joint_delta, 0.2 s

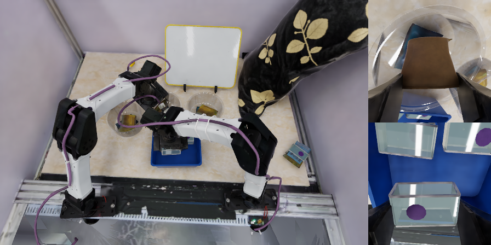R joints 58 104 78 -54 13 56, 198 -8 83, 26 3 -96, 2 -100 -3, 74. L joints -32 118 96 -44 -6 -71, 402 37 89, 38 -13 -91, 57 -74 35, 68. Camera -123 -47 864, 49 -2 -87, -5 -100 0

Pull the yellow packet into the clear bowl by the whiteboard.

R520523492496508544460 L499499503500503500497
